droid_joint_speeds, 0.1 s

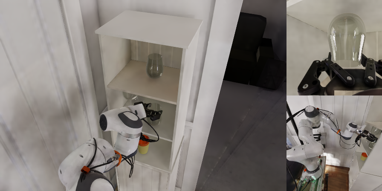R joints -75 -51 83 -130 -30 161 93, 645 75 354, 70 -63 -35, 67 74 0, 75. Camera -246 73 1124, 79 6 -61, 8 -100 0

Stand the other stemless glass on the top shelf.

[0.00, 0.00, 0.00, 0.00, -0.01, 0.01, 0.01, 0.60]
